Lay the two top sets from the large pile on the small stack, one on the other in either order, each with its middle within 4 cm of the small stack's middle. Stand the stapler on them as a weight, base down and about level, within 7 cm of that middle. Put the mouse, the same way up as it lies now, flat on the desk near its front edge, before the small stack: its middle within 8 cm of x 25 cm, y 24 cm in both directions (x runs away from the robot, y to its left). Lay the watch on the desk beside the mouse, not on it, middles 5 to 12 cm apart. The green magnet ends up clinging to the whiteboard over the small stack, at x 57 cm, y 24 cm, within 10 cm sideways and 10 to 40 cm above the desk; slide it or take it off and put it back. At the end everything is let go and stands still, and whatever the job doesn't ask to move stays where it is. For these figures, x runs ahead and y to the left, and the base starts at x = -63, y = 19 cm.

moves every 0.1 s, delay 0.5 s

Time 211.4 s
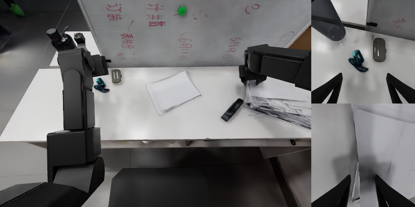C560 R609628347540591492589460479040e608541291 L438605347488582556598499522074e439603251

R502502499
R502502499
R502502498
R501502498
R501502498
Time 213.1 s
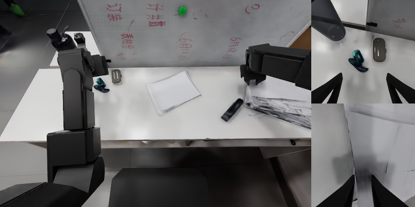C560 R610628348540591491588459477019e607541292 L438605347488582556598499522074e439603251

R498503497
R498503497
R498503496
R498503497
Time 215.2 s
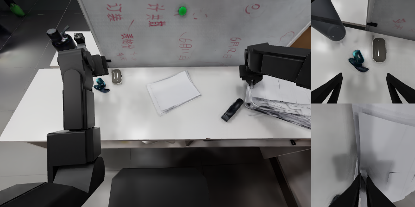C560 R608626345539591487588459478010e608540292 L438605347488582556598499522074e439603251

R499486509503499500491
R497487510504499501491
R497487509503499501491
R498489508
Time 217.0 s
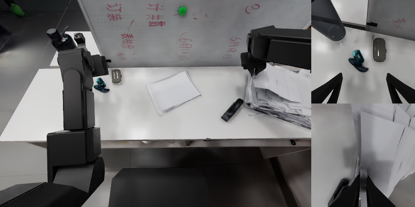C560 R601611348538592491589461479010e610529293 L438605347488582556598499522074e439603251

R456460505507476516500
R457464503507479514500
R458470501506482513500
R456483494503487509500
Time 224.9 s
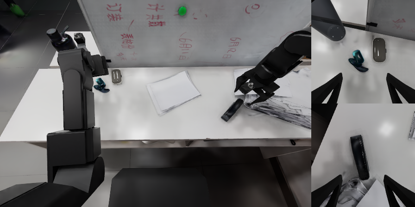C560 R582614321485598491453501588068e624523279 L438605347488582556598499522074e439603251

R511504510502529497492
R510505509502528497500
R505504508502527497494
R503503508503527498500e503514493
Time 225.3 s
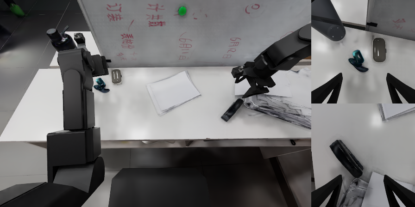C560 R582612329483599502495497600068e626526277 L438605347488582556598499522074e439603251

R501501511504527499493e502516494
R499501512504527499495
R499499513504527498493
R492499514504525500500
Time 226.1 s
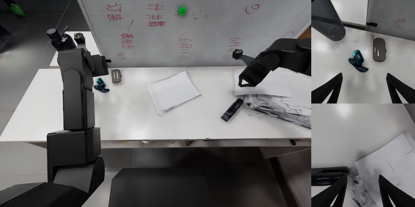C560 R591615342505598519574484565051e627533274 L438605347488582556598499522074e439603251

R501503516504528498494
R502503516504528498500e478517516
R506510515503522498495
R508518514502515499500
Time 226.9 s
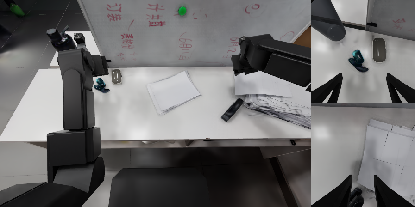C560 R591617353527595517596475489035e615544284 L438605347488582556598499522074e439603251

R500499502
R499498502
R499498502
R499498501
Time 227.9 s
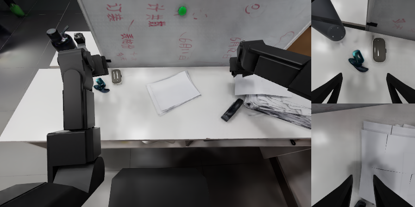C560 R595624356529594515594474479033e610549287 L438605347488582556598499522074e439603251

R510527499
R511525498
R509519499
R507512500
R505510500
R503507499
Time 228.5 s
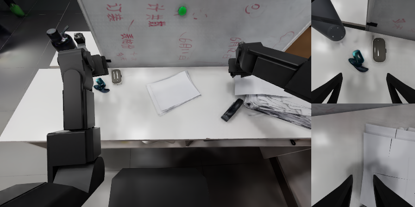C560 R595628358529594517595475480033e608551287 L438605347488582556598499522074e439603251

R502504498
R502502498
R502502498
R502502498
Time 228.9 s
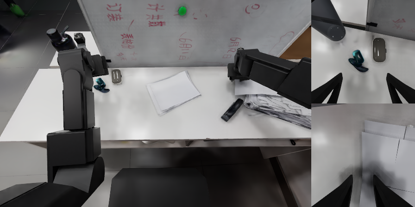C560 R598634358529594516594474480033e606554287 L438605347488582556598499522074e439603251

R502502498
R502502499
R502501499
hold
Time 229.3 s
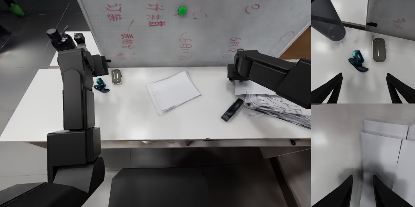C560 R598635358529594516594474479033e606554287 L438605347488582556598499522074e439603251

hold
hold
R500502500
R500503500
R501502499
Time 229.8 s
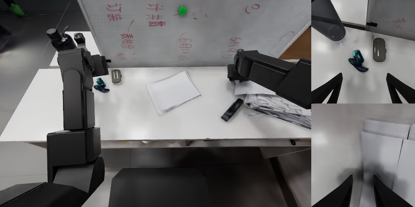C560 R598636358529594516594474479033e606554287 L438605347488582556598499522074e439603251

R500502499
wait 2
R500503500
R501504499
R500503499
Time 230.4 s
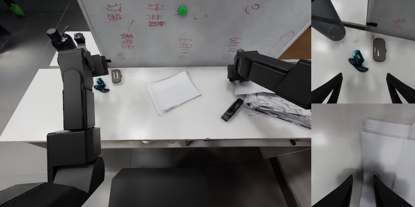C560 R598636358529594516594474479033e605554287 L438605347488582556598499522074e439603251

R500503499
R500502499
R500502499
R500502499
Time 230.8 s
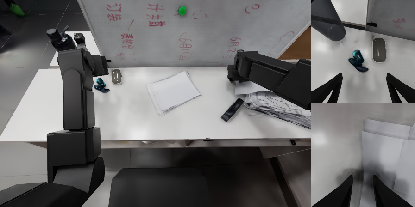C560 R599636358529594516594474479033e605554287 L438605347488582556598499522074e439603251

R499502499
R499502499
R499502499
R499502499
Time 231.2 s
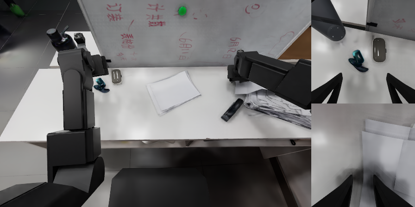C560 R599637358529594516594474479033e605555287 L438605347488582556598499522074e439603251

R499501499
R499501499
hold
hold
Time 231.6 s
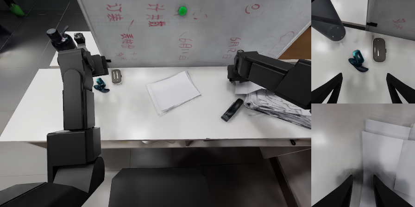C560 R599637358529594516594474479033e605555287 L438605347488582556598499522074e439603251

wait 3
R500502499
R500504499
R500503499
R500503499
R500503498
R500503498
R500503498
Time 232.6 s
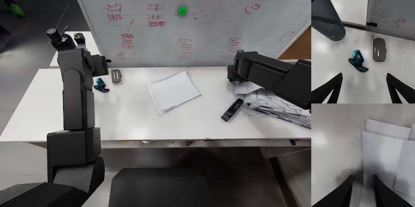C560 R599637358529594516594474479033e605555287 L438605347488582556598499522074e439603251

R500502498
R500503498
R500503498
R500503498
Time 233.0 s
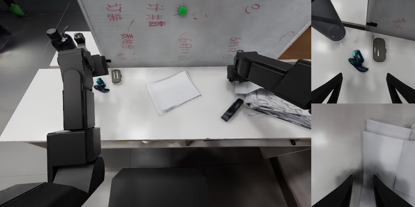C560 R599637358529594516594474479033e605555287 L438605347488582556598499522074e439603251

R500502498
R500502498
R500502499
R500502499
R500502498500500500467
R500502498500500500467
R499503498499499500481
R496503498499499500492
R496503498499499500492
R497503498499499500492
R497503498
R497503498
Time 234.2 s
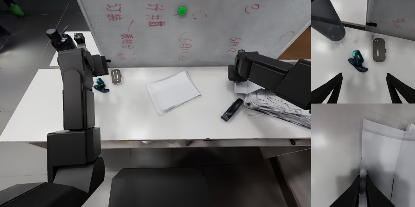C560 R598634360530594517594474478009e604552289 L436601348488582555597499523074e438600251

R497503498
R497503498
R497502498
R497503498
R497502498
R497502499
R497502499
R497502499
R497502498
R497502499
R497502499
R493499499
R490495499499498500492
R486490499499496500492
R483486501500495500492
R481481504501495500492
R482477508503495500492
R480474511504495500492
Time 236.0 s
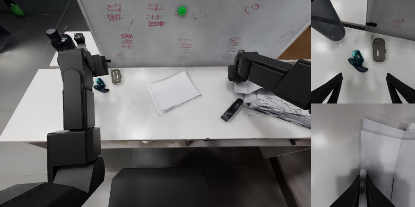C560 R598634360530594516594474478009e604552289 L436601347488582555597499523074e438600251

R479472513504496500492
R475473516505495502492
R470474517506494503492
R467477514506495505492
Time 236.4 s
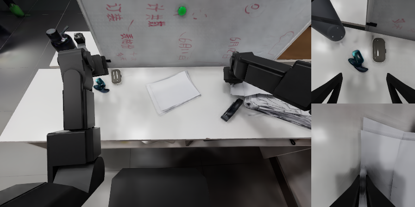C560 R591633356528595513595474483009e604552289 L436601347488582555597499523074e438600251

R467479514506495505492
R466480513505495506492
R466481512505495506492e494504502
R466483510505496507492e494505501
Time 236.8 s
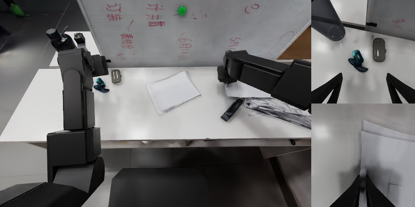C560 R582631355525596513596476488009e603551290 L436601347488582555597499523074e438600251

R467487507504496507492
R468489503503496507492
R467487505504496507492
R467487504503496506492
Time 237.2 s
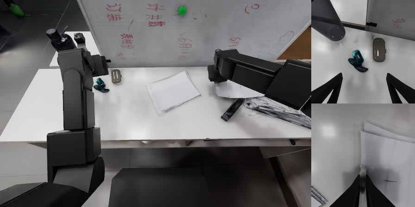C560 R569629356519597516598482495009e600553291 L436601347488582555597499523074e438600251

R467488504503496506492
R467487503503495505492
R469488502503495504492
R468488501503495503492e488506503
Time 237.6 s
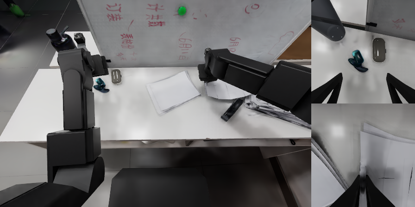C560 R556628355509598519600490501009e596556292 L436601347488582555597499523074e438600251

R468489500503495502492e487506503
R467490499503495502492
R470487500504495501492
R471487500504494500492
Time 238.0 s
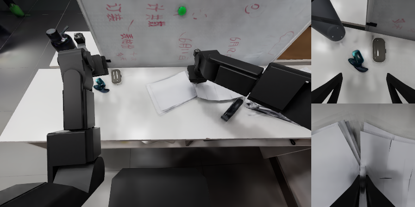C560 R542628353501598519600497507009e592558293 L436601347488582555597499523074e438600251

R470488498503493501492
R470489498504493500492
R472489497504494500492
R472491494503493500492
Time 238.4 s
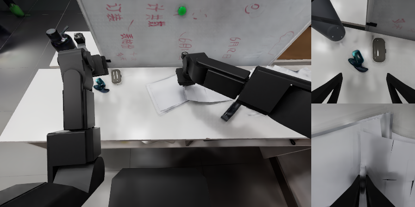C560 R529628350497598518599500514009e586561294 L436601347488582555597499523074e438600251

R472492494504493500492
R475494493503493500492
R475495491503492501492
R478495493503493501492
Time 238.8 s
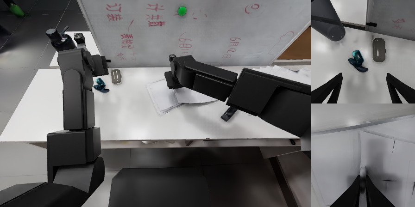C560 R517628345496598518597500523009e579563296 L436601347488582555597499523074e438600251

R480496493503493500492
R482496495504494500492
R484497495504494501492
R489497497503495500492
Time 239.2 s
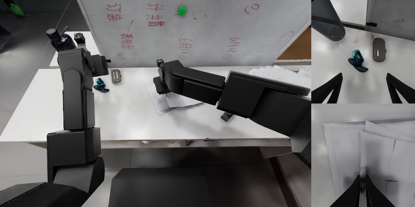C560 R506629340494598517595500532009e573564297 L436601347488582555597499523074e438600251

R492497499503497500492
R496493505503498500492
R499493507
R502492509503500500492
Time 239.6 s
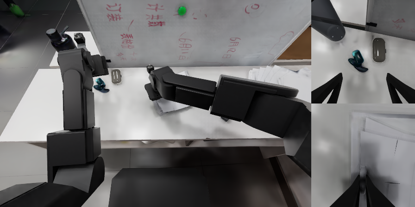C560 R498631334492598517591501541009e569566297 L436601347488582555597499523074e438600251

R502492510503501500492
R503492510503501500492
R502492510503500500492
R503492510503501500492
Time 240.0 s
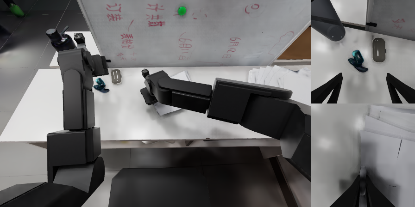C560 R494632331491598516589501545009e567567296 L436601347488582555597499523074e438600251

R503493508
R502494507
R500495505
R500497503
R500498502
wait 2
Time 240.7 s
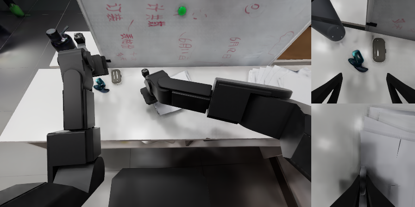C560 R494632331491598517589500545008e566567296 L436601347488582555597499523074e438600251

hold
R501499501500500500522
R501499500500500500522
R501500500500500500518
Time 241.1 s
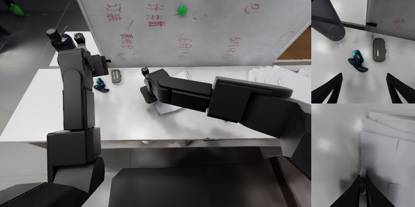C560 R494631332491598518589500545008e566567297 L436601347488582555597499523074e438600251

hold
hold
hold
hold
R501494500
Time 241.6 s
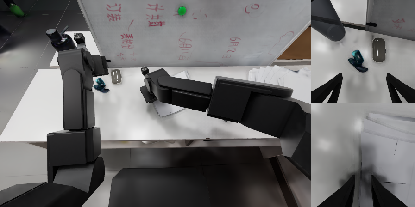C560 R494630332491598518589500545027e566566297 L436601347488582555597499523074e438600251

R500488500
R499471501
R499458501
R506457501502493502500
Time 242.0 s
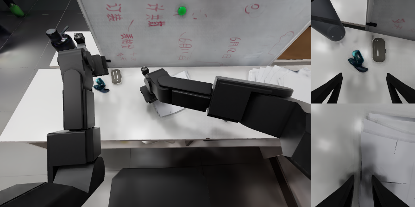C560 R494630332491598518589500545028e567566297 L436601347488582555597499523074e438600251

R513462499502487502500
R533477496500481500508e544469503
R542486494500475499508e553466498
R554492496501473497510
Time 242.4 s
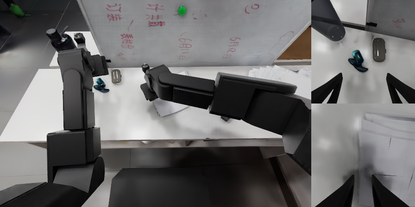C560 R495624332492598517590500544028e569563298 L436601347488582555597499523074e438600251

R554497492500472498506
R555498492499472498508
R555497493499473498506
R555496496500473498509
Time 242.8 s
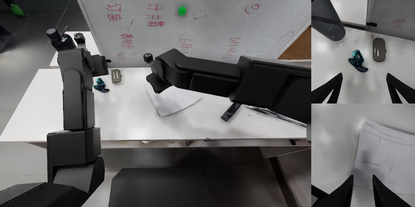C560 R502611332486598516577501563033e581553300 L436601347488582555597499523074e438600251

R557499498500473497506
R560500501500474497509
R560499501499475497506
R560499501500476497509e518487485
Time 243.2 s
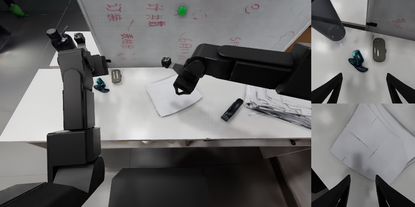C560 R523608329481598510542499591042e602541295 L436601347488582555597499523074e438600251

R558499501500476497506e516493485
R555497500499476499509
R553497499499475499506
R549497497499476500508
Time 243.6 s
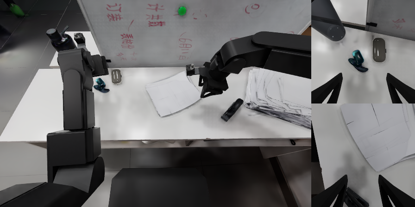C560 R543606325479598500497499600052e614530289 L436601347488582555597499523074e438600251

R541501490497476502506
R524513484497481501505e503472500
R516522485498488497500
R505527489497495499500
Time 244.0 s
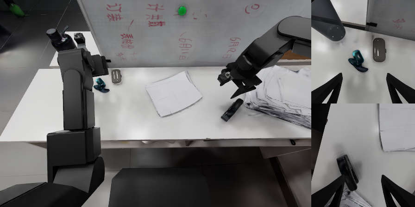C560 R568604325485599493455499589061e620525284 L436601347488582555597499523074e438600251

R500524490497499499500
R497517492
R496511493497500500500
R497507496
